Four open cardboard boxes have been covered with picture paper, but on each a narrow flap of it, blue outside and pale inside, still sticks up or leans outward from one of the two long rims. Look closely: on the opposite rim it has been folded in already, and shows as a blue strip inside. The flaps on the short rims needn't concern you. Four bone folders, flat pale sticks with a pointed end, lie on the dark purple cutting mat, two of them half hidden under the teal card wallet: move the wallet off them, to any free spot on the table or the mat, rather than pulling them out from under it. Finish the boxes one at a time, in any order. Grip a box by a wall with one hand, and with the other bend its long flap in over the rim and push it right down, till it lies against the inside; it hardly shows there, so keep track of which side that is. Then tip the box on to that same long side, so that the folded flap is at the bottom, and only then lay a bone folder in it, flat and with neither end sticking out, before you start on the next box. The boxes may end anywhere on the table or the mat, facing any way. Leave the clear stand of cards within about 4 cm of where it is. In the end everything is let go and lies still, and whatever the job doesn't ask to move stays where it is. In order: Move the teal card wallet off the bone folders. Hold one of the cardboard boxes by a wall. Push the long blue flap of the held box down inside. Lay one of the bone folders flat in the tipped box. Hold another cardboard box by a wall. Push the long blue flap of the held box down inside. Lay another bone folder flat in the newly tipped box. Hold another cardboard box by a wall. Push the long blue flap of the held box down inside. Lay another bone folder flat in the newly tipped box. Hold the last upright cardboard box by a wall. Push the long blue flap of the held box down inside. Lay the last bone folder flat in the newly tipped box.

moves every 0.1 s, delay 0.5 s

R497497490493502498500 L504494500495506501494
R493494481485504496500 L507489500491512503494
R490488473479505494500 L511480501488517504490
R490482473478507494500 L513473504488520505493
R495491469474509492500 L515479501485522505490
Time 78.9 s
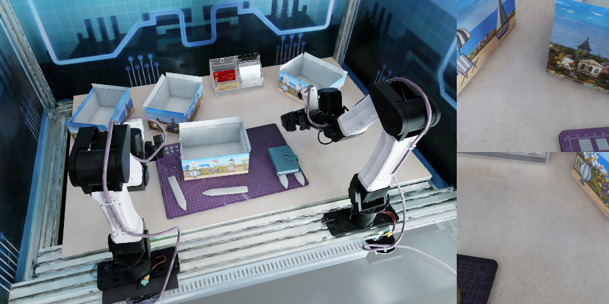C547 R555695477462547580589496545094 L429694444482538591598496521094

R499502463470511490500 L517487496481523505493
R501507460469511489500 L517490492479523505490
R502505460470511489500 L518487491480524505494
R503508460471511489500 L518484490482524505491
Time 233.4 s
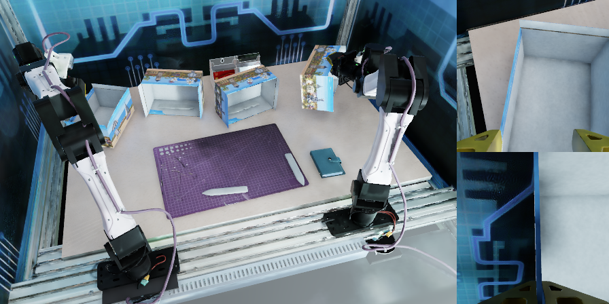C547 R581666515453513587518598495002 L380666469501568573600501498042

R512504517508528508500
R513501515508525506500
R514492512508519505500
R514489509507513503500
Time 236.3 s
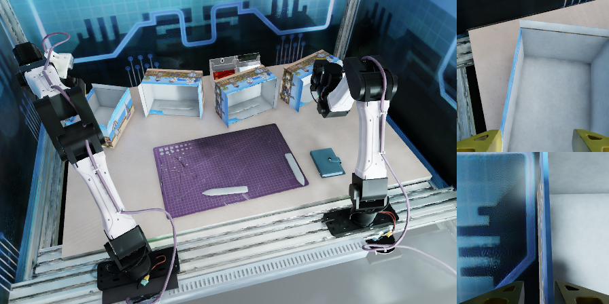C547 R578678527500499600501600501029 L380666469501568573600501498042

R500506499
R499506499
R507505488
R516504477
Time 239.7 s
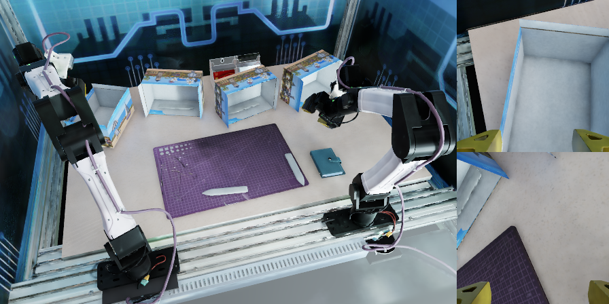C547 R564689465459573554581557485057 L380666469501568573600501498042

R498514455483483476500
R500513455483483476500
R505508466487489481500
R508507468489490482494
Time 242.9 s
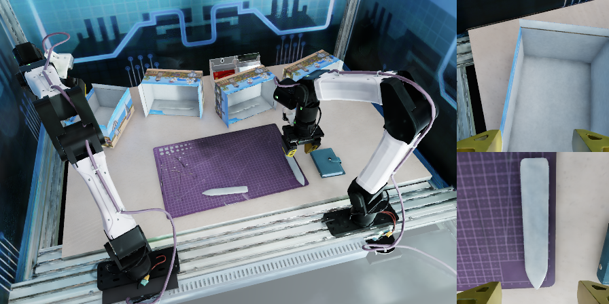C547 R551696430499600500596501526044 L380666469501568573600501498042

R500540490
R496535498503502503500
R493525503504503504500
R494522504503503504500
R495521505503504503500
R497519503502504502500
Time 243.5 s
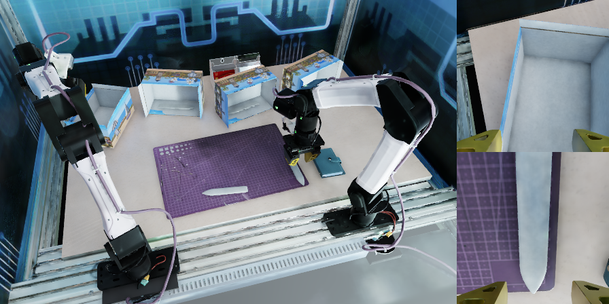C547 R553703426502600497596499529037 L380666469501568573600501498042

R499514501502504502500
R499509501502503502500
R499507500502503502494
R500506500501503502494
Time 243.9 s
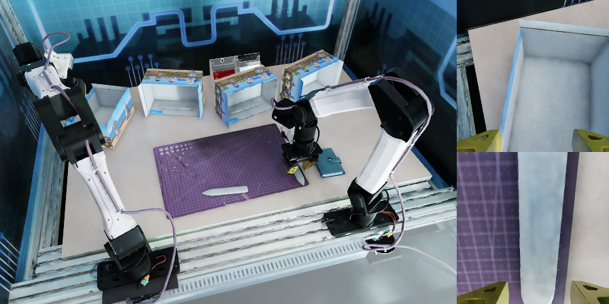C547 R552710426501600498595500530036 L380666469501568573600501498042

R501506499501503501488
R501504499501503501488
R501503500501502501488
R502503499500501500490
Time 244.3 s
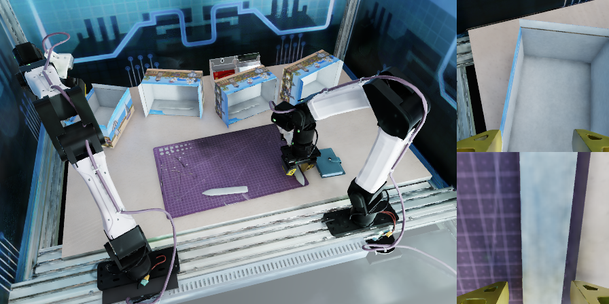C547 R552713426500600499596500529035 L380666469501568573600501498042

R503503499500501500494
R503503499500501500494
R503493498500501500494
R503483498500501500504
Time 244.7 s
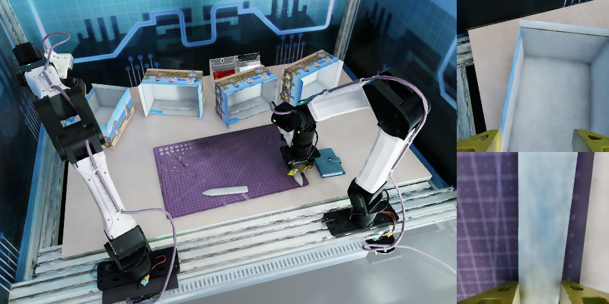C547 R551713426499600499596501528022 L380666469501568573600501498042

R502484499
R502484499
R501487501
R500489501
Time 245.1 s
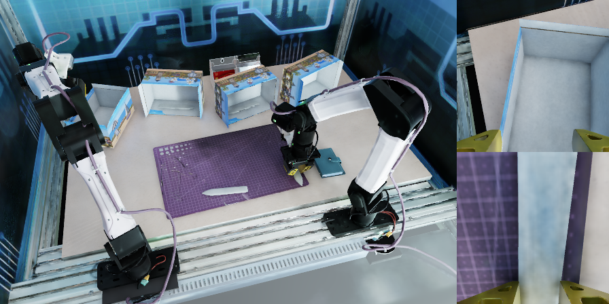C547 R551713426499600500596501527022 L380666469501568573600501498042

R499489502
R499489502
R498489503
R498492503
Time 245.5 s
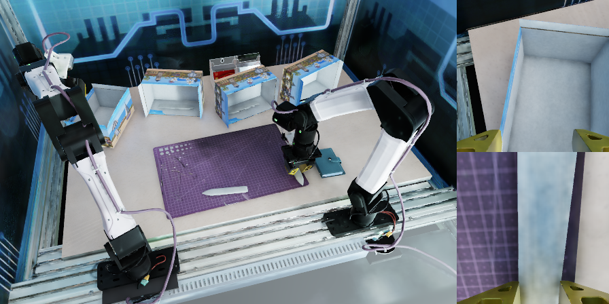C547 R552712426499600500596501527022 L380666469501568573600501498042

R500496501
hold
hold
hold
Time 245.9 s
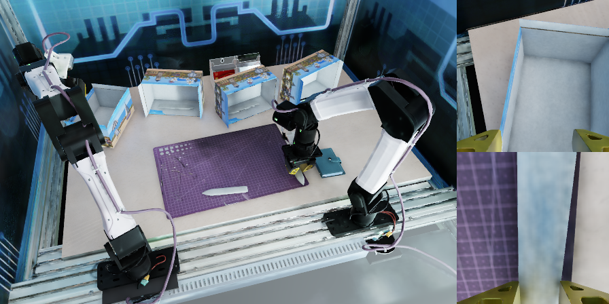C547 R552711426499600499596501527022 L380666469501568573600501498042

hold
hold
R502479505500502502500
R504458510501504503500
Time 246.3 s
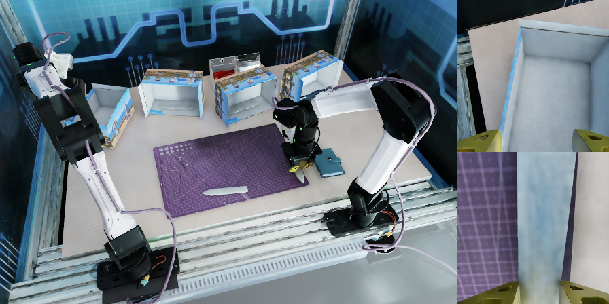C547 R552709426499600500596501527022 L380666469501568573600501498042

R510458522503509508500
R517471528503512511500
R518492517499509508500
R514499518498507511500
R510497524501508515500
R505497522502506514500
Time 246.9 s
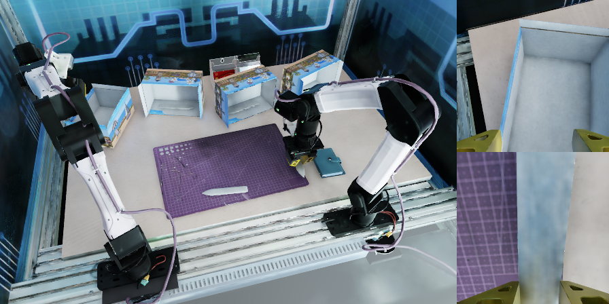C547 R552702429496600503597503523022 L380666469501568573600501498042

R504495528505507516500
R502492535507507518500
R500492533507506517500
R502492539509508518500
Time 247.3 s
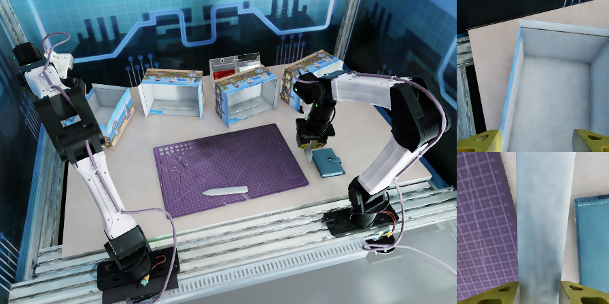C547 R560696437491599507599509507022 L380666469501568573600501498042

R501492543510508519500
R499494539509506517500
R502495544510507517500
R502496547511508519500
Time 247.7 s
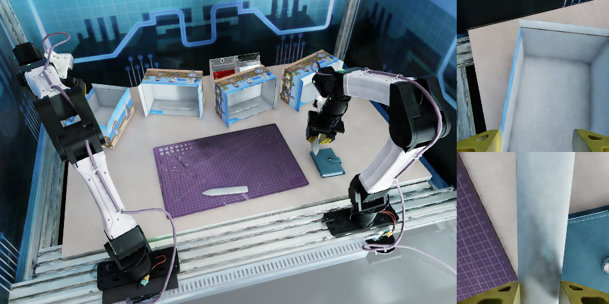C547 R567696443482598510598518492022 L380666469501568573600501498042

R501497542510507517500
R504498546511509517500
R504498549511510518500
R503498544510509517500
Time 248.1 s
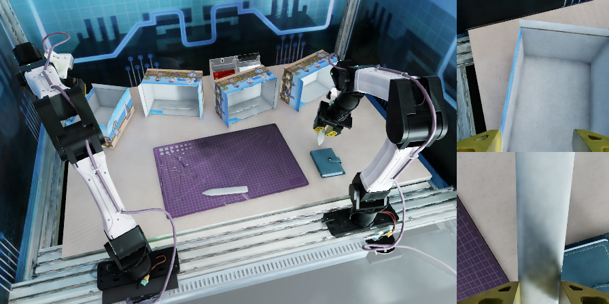C547 R571694451473595518593530481022 L380666469501568573600501498042

R506499547511510517500
R506499550513511518500
R505499546512509516500
R508501548513511517500
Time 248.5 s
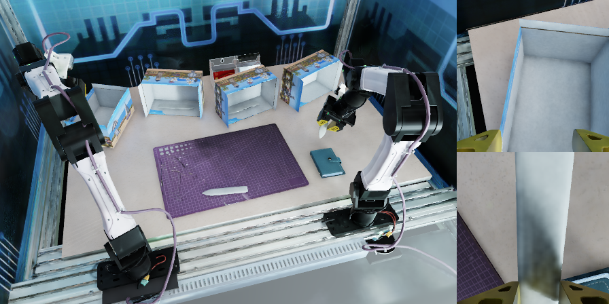C547 R575695460466591525587541472022 L380666469501568573600501498042

R509500551514512518500
R508499546513510516500
R509500546513510516500
R508497545513509516500
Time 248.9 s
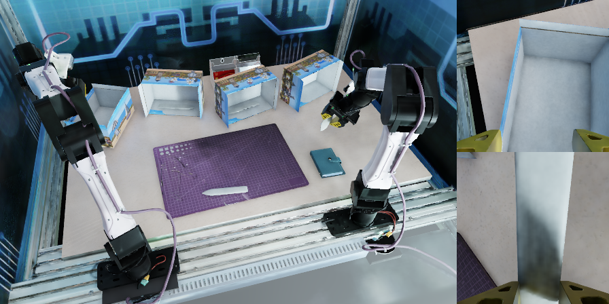C547 R580697469460585534577551462022 L380666469501568573600501498042

R509498545513509516500
R506495536512505512500
R504493533512504511500
R503492531512503510500
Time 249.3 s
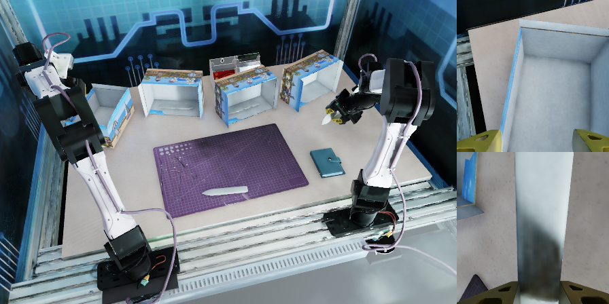C547 R584700479457579544564561454022 L380666469501568573600501498042

R504494531512503510500
R504496528511502509500
R503495526510502508500
R502494524510501507500
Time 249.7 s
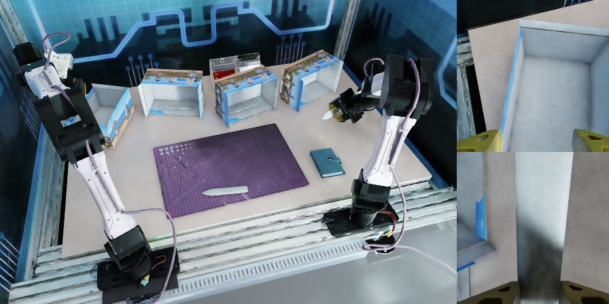C547 R588702486455573552553568449022 L380666469501568573600501498042

R502494523510501507500
R503495523510500507500
R503495521510500506500
R501495518509499505500
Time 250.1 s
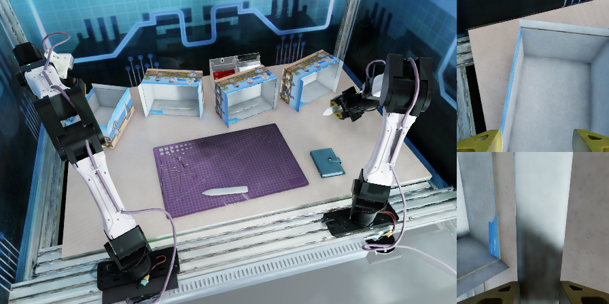C547 R590703491455569557545572448022 L380666469501568573600501498042

R499493516509497504500
R498494514509497504500
R498495513508496504500
R498496512508496503500
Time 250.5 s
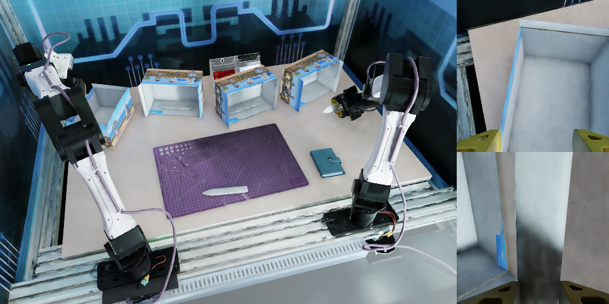C547 R591703494455567560541575447022 L380666469501568573600501498042

R498496511507497503500
R499493509507498501500
R499493507506498501500
R500495505504499500500
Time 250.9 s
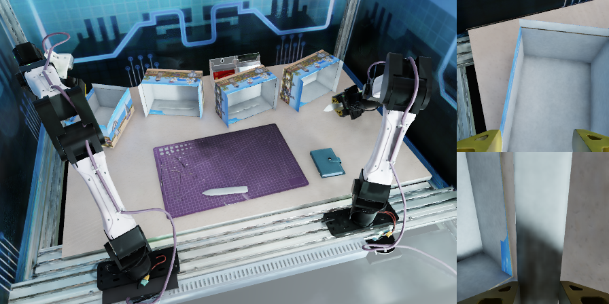C547 R591703495455565561539576448022 L380666469501568573600501498042

R500498502
hold
hold
R500502499
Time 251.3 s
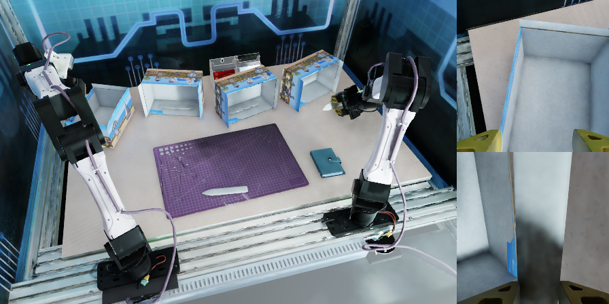C547 R591703497452561563538579452022 L380666469501568573600501498042

R500502499
R500502499
R500502499
R500502499
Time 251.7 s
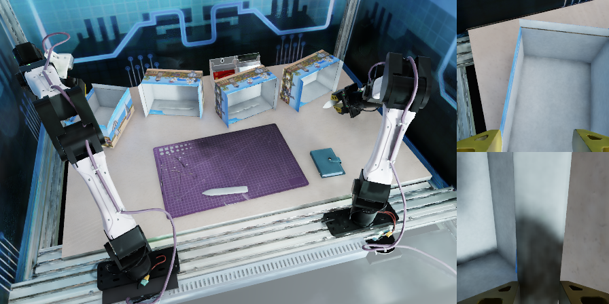C547 R591701499451559565538581455022 L380666469501568573600501498042

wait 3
R493503507
R485504516
R480504524500502500500
R475503528
R476501530501504499500
R479500531501505498500
R480500531502505498500
R480501531502505498500
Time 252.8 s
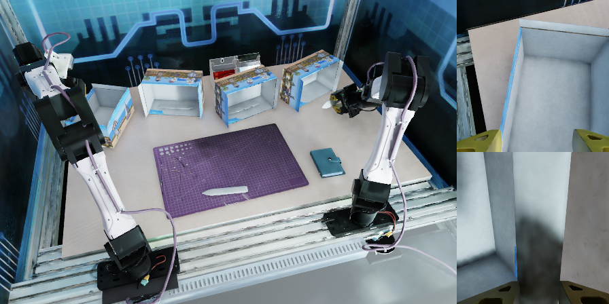C547 R589703501451559564537580454022 L380666469501568573600501498042

R481502529501505499500
R483502527501505499500
R489500520501505499500
R491500518502504498500
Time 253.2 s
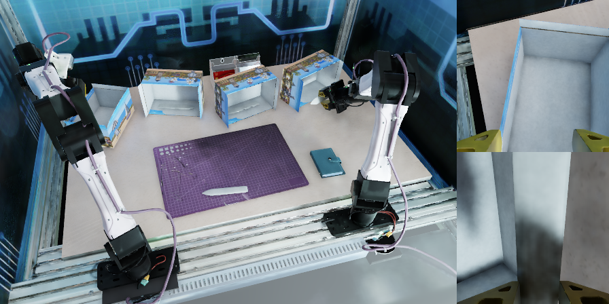C547 R581705508451560563537580453022 L380666469501568573600501498042

R492500517502504498500
R491500518502503498500
R492500513502503499500
R493499511502502499500
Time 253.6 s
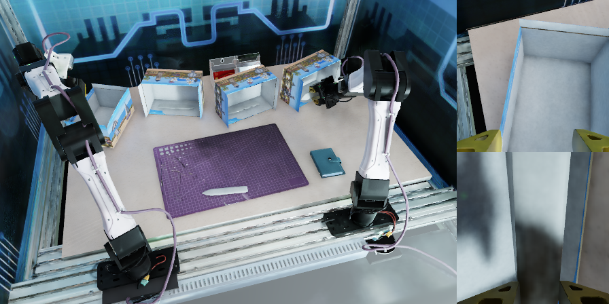C547 R574706516451560564536580453022 L380666469501568573600501498042

R494500511501502499500
R494500513502502499500
R492500512501502498500
R492501510
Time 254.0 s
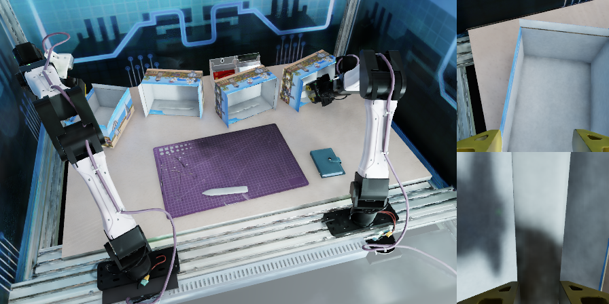C547 R572707520453560565536580452022 L380666469501568573600501498042

R493501509
R495502505
R497503503
R498503502
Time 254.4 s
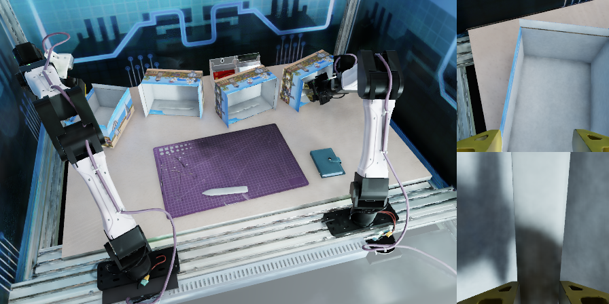C547 R571707523452559565536581453022 L380666469501568573600501498042

R498503502
R497502502
R497502501
hold
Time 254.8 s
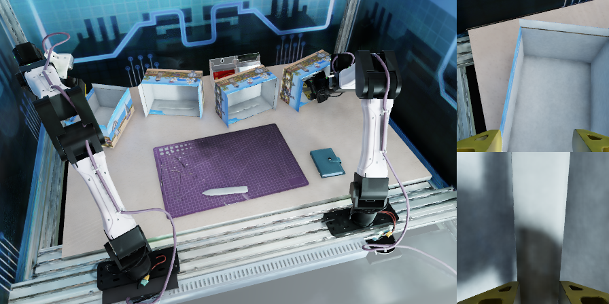C547 R569706525452558566536581454022 L380666469501568573600501498042

hold
hold
hold
hold
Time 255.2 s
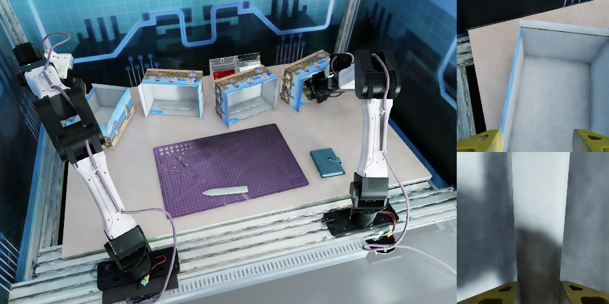C547 R569707525454559566536581453022 L380666469501568573600501498042

hold
R501500500500500501514
R501500500500500501512
R501500500500500500508
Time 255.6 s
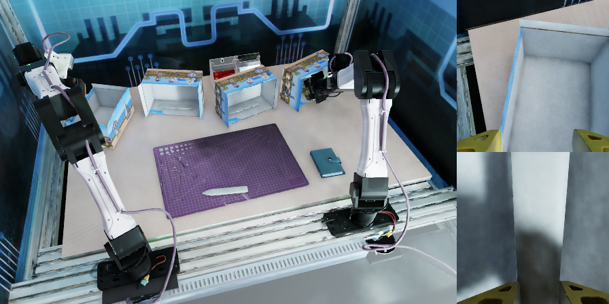C547 R568707525454560566536580453022 L380666469501568573600501498042

hold
hold
hold
hold
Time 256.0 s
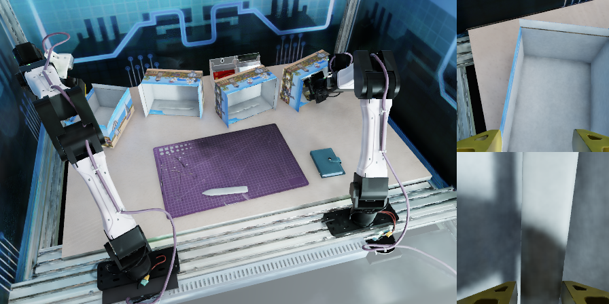C547 R568707525454560566536580453029 L380666469501568573600501498042

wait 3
R503497495 L495512507499503500500
R507494490 L489524515497505501500
R509491486 L485533521496507501500
R514486477 L484541523495508500500
R519479470 L486542521494509499500
R521473468 L487537520495509499500
R521469465503497500500 L491535518496508499500
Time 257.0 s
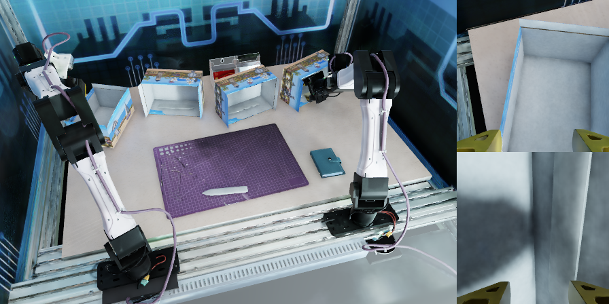C547 R568707525454560566536580453034 L379667469501568573600501497042

R520470460502496501500 L496535514497507499500
R518474458501495501500 L499534511497506498500
R516477459501495501500 L502532511498505498500
R512480462500495501500 L504528512499504498500
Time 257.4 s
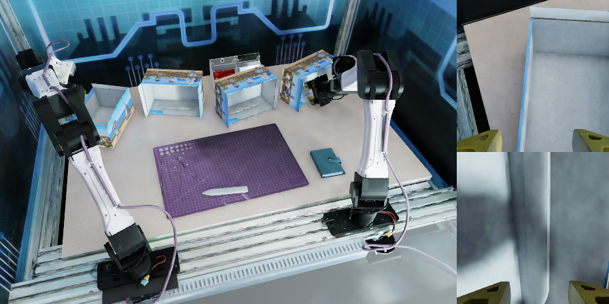C547 R573707520456561566535579450034 L373678477504572569600502492042

R508483464500494501500 L505523511500504498500
R505485467500494502500 L503519512501503499500
R503488470500494502500 L503515513503503500500
R500491475499495502500 L503510513503503501500
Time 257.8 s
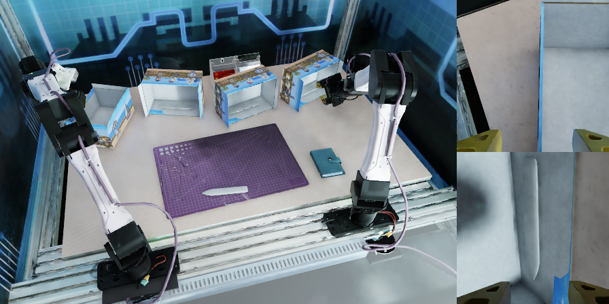C547 R582700512458560568535580451034 L370688482506574567599502488042

R496492479499495502500 L504506512503503501500
R494493483500495502500 L505508510502503500500
R493493484500495502500 L505508509502503499494
R494493485500496502500 L504509508501503499494
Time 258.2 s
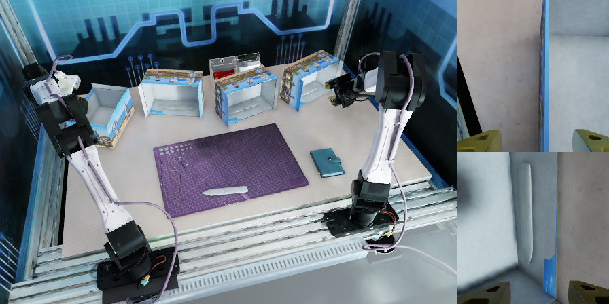C547 R587696505458560568535580452034 L370695482508576564599500487042

R494493485500496502500 L504509507501503499488
R496494488501497501500 L505507506501503499488
R498496493 L504501505502502500488
R499500497 L502495504502502500488
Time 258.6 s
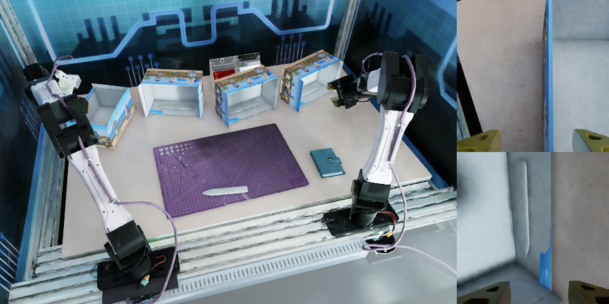C547 R588696503457560568536580451034 L370695483507575566599501487041

R499502499 L500495502502501501488
L499497501501500500489
L500500499500500500492
L499500498499500500494
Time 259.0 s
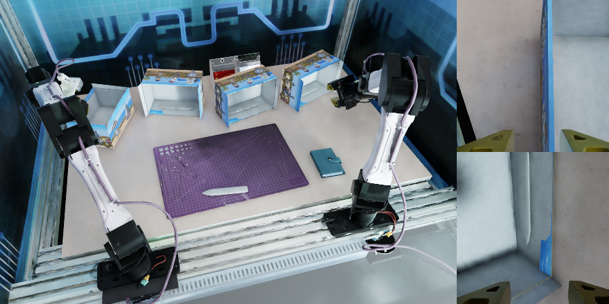C547 R587694500455559567536580453034 L371699484509575565599500486026

L499500498499499500495
L499501498
L499501498
L499501498
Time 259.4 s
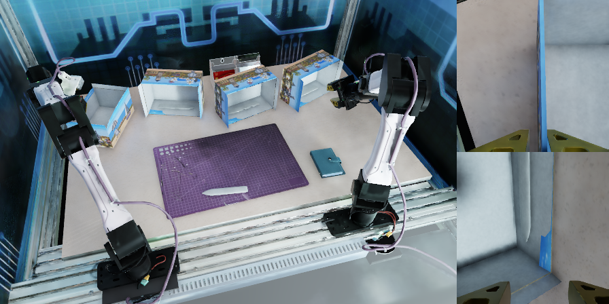C547 R586694500454559566536581453034 L371697486510574567599501484008

L499497498499499500504
L499494498
L499491498
L499488498
L499486499
L498486499
L499490498
L499494497
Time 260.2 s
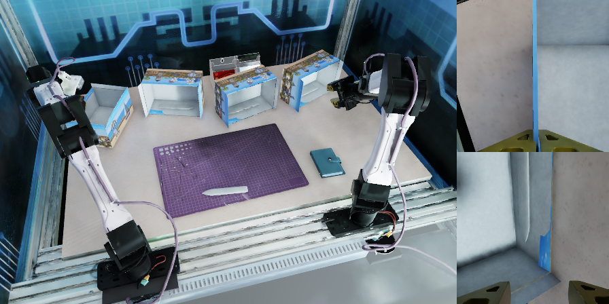C547 R586694499454559566536580453034 L371697486510574567599501484002

L500497497
L499497498
L499496498
L499496498
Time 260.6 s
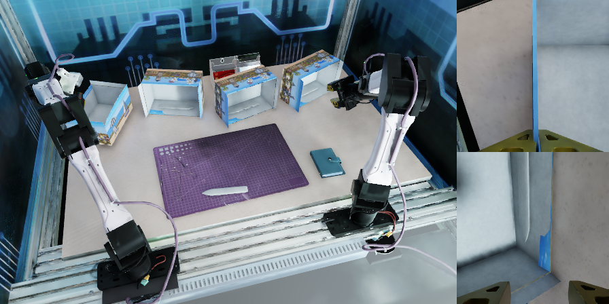C547 R586694499454559566536580453034 L371694486510574567599501484002

L498496499
L498496500
L499496500
hold
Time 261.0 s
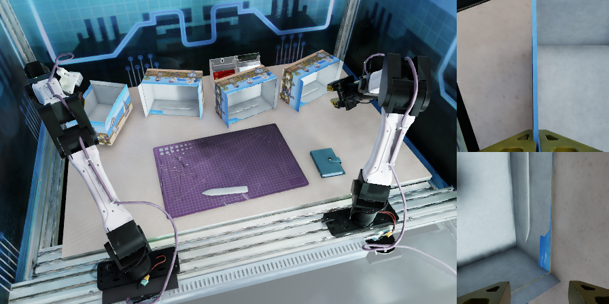C547 R586694499454559566536580453034 L371694485510574567599501484002

hold
hold
hold
hold
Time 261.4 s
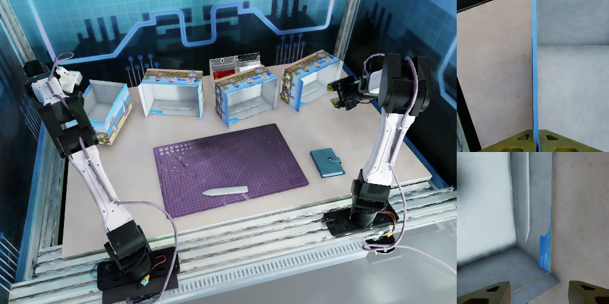C547 R586694499454559566536580453034 L371693485510574566599501484002

hold
hold
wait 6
L500498501
L500498501
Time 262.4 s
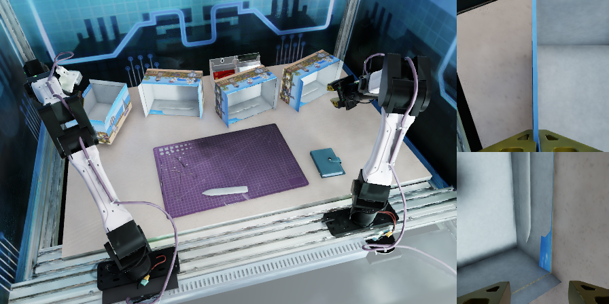C547 R586694500454559567536581453034 L371693485510574566599501484002

R494494491501495498494 L501486492501497500500
R487488482502490495494 L503473484501494500500
R482482475504487493494 L504459479501492501500
R479474469505484491490 L505444476504489503500
R474472467506481490491 L507444471506486504500
R473476466505480491500 L508452468505485503500
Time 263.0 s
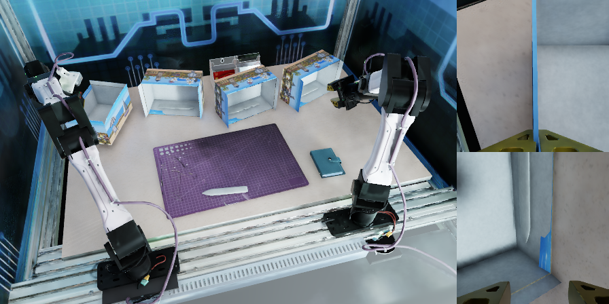C547 R586694500455559567536581453032 L371694485510575566599500484002

R472481464503480491492 L506461470506483504500
R471484462502480492494 L505468472507482504500
R470483462502479492500 L506475470506481504500
R469483463503479492496 L507475470507481504500
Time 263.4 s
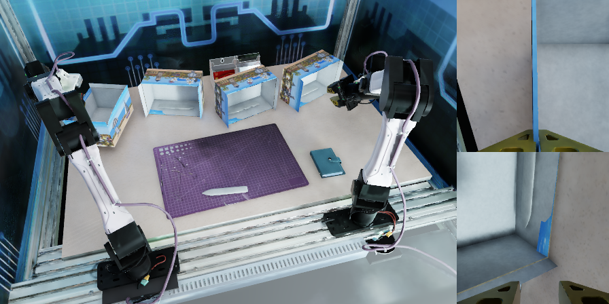C547 R584689495454560565545580460020 L375690477508578563600498491002

R468484465503479492500 L508474472508480505500
R467485466502479492500 L511474474508481506500
R465487468502480492500 L514475476508481506500
R465487471503481491500 L515476478508481505500
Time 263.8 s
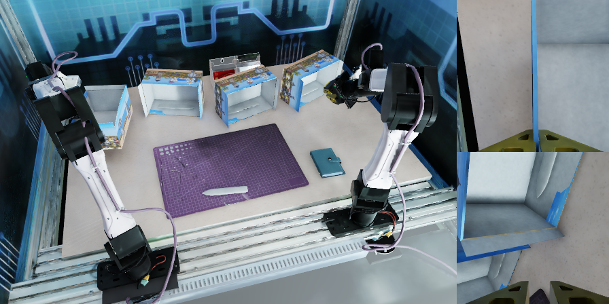C547 R578683487450561562559576472012 L381684463499579562600497506002

R467486475504482491500 L515479477508480505500
R468485478505482490500 L517481477508480505500
R468484482506483490500 L518482477507480505500
R468482485507483490500 L519482478507480504500
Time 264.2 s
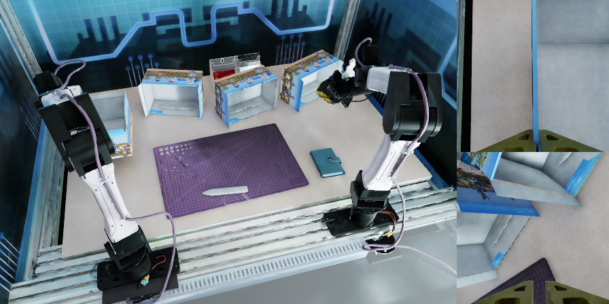C547 R570678479445563555569572487007 L387683449488579560597498523002

R467479486508484490500 L520482479507480504500
R468478487508484490500 L521485478507479504500
R468478487508484490500 L523489476505479503500
R469480487508484490500 L525492475504479502500
